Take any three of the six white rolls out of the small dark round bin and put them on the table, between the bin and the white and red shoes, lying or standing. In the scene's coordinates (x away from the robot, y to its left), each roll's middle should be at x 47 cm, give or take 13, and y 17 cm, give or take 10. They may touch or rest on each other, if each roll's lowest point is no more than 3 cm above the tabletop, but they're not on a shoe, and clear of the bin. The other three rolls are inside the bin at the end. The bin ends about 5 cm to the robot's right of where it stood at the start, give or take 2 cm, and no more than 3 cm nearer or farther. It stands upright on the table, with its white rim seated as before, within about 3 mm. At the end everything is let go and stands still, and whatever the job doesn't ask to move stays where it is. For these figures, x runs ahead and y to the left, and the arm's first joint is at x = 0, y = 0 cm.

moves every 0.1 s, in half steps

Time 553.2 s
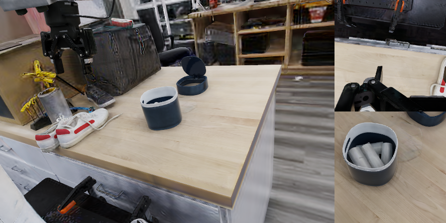C528 R430538385485597482408493539088e405438288

R513514522503496500476
R525526544505492496476
R537540565508486496478
R545546576506484495488
R552550581506482495500
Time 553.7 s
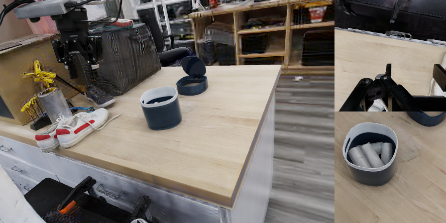C528 R434544393488598486407493535064e407436294

R544536565504484495500
R545536566504484495500
R550536570506484495500
R556540579509482494500
R546532562506486495500
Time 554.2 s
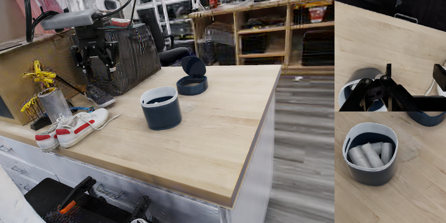C528 R440551405491599489404494527064e412435308

R548536563505486496500
R551538568506484495500
R557542577508482493500
R549534561505486494500
R548540563506486495500
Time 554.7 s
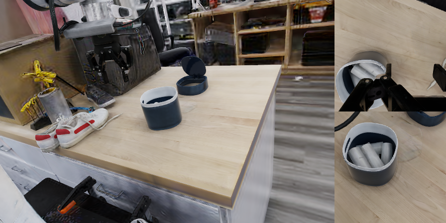C528 R446558416494600492402496519064e418436320

R548546566506484495500
R553552572508482493500
R544542558506484495500
R544550555506484495500
R540554550506484495500
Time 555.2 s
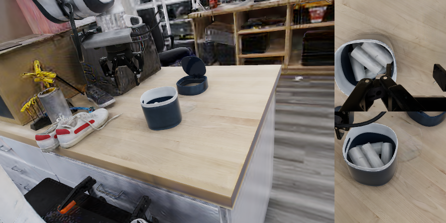C528 R452567426497600496401497511064e422439331

R540554547506486495500
R536552542506486495500
R529536532504490495500
R525530524504492495500
R520524517504494495500
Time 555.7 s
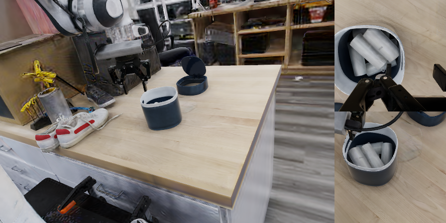C528 R455575431498600498400498506064e426443339

R518524513504494495500
R517522510502494497500
R517520508502494497500
R517520508502494497500
R517518508502494497500
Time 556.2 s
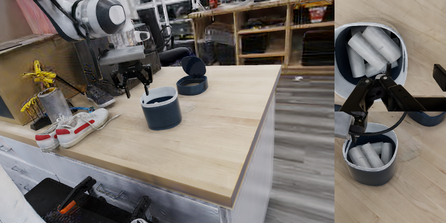C528 R456580432498600499400499505064e427444342

R517518508502496497500
R517512508
R517506508
R515502506
R515500506502496497500
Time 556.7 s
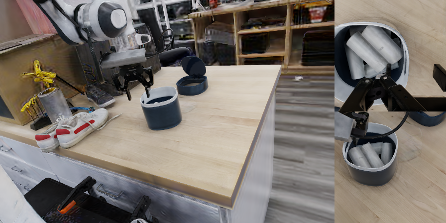C528 R456582432499600499400499505064e427445343

R515498506502496497500
R512500504
R509500502
R504500501
hold
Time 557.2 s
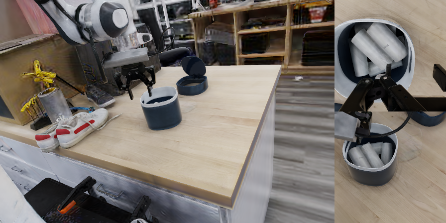C528 R458582433500600500400500503064e428445343

hold
hold
R495502496500500500460
R495504494500500500460
R495504494500500500460
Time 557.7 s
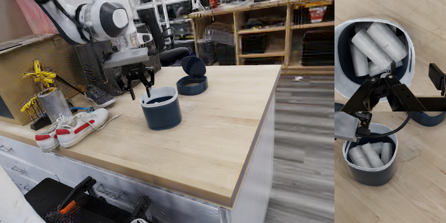C528 R458582433500600500400500503048e428445343

R495504494500500500460
R495502494500500500460
R495500494500500500466
R495500494500500500475
R495500494500500500484
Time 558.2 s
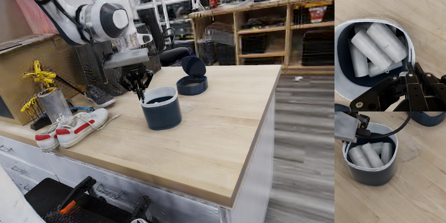C528 R458582433500600500400500503005e428445343

R495500494500500500493
R495498494
R495472494
R495448494
R492418497
R491396498
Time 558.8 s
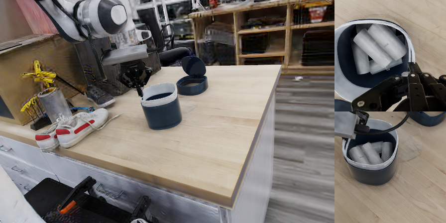C528 R458578433501600501400500503002e427444341

R478406516
R465424537
R451454559
R444476575495504504498
R443490583493506502498
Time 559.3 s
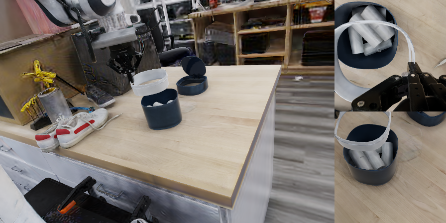C528 R451566440501600503400501501002e424442338

R447500591493506502498
R450504595493506502498
R454506595493508502498
R454508595492508501498
R453510597493506500498
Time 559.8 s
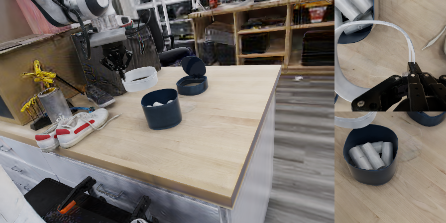C528 R441567455500600503400500501002e424447348

R457512588493506500498
R465536574494506501498
R475560561493508502498
R486556542492508501498
R496568532494506501498
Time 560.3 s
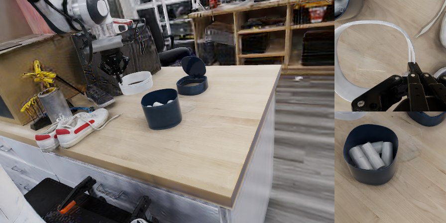C528 R435575464500600501400500501002e424454358

R501576526497506500498
R500580523498506499498
R500564520498506499498
R503556520498506499498
R503548520500508500498
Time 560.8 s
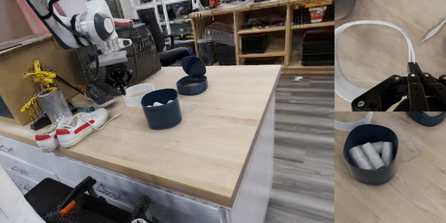C528 R434588465499600500400499500002e425460364

R503542520501508498498
R503538520501508498498
R504532518500506497498
R505526516500506497498
R505522516500506497498
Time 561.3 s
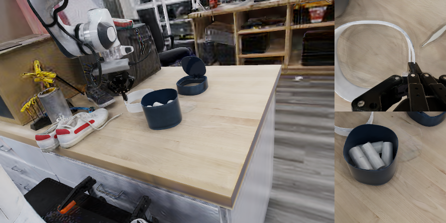C528 R434594465499600500400499500002e426463366

R506520519500506497498
R507522518500506497498
R507522518500508497498
R507518518500508497498
R505512516500508497498
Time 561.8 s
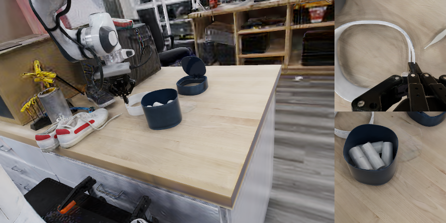C528 R434598465499600500400499501002e426464368

R505506516500506497498
R505504516500506497498
R507502518500506497498
R507502518500506497498
R505504514
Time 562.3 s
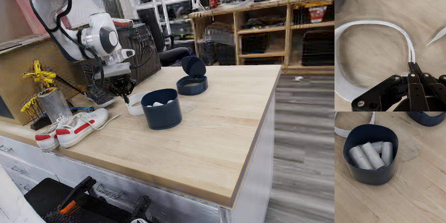C528 R434598466500600501400500502002e426465368

R502504507
hold
hold
R501500496
R501500496
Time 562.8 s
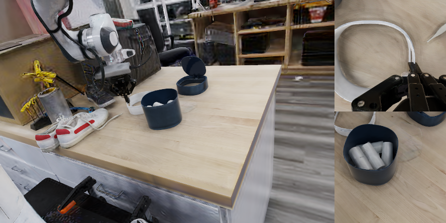C528 R435598468501600501400501503002e426466369

R499500494
R499500494
R499500494
hold
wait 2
R500500497499500502536
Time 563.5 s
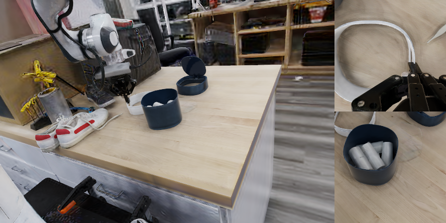C528 R435598467501600500400501503003e426466369

R500500497499500502536
R500498497500500503534
R499498502502500501525
R502470501502500501516
R504442498502500501508
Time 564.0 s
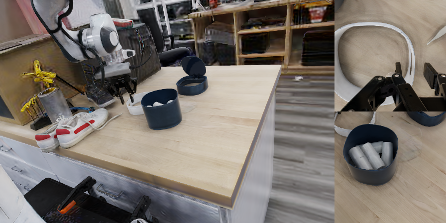C528 R435598467501600499400501503039e426466369

R523412482502484501500
R539388464502468501500
R560388440500454503500
R569396417500448503500
R569424407500450503500
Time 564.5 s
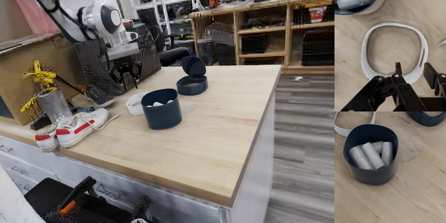C528 R446582463501600500401501484039e428458361

R563448405500452503500
R550466413500458503500
R547476417500458503500
R547480423502458504500
R545480429503460502500
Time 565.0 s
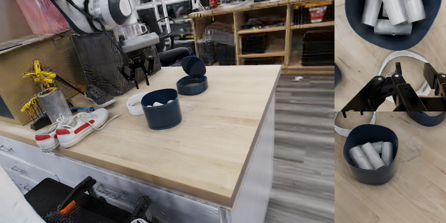C528 R460577449501600497408500460039e432451351

R549486431505462504500
R545490436505464504500
R538492446508466503500
R528494456508470503500
R519496467509476502500
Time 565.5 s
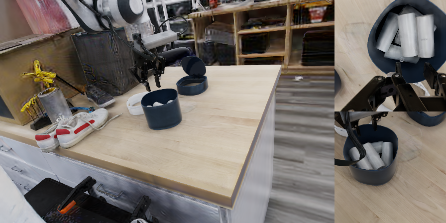C528 R470577438501600496418498443039e434449346

R512496474510480503500
R507496480510482503500
R505494484509484502500
R502494487509486502500
R503494490509488502500
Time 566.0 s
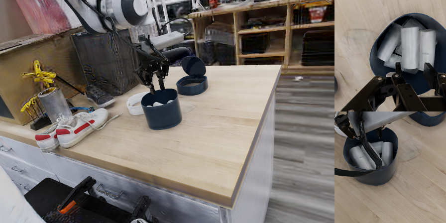C528 R474579434501600496423498436039e435448345

R504494488509488502500
R506494489510488503500
R503492492510490503500
R498490496509494502500
R492488501509496502500
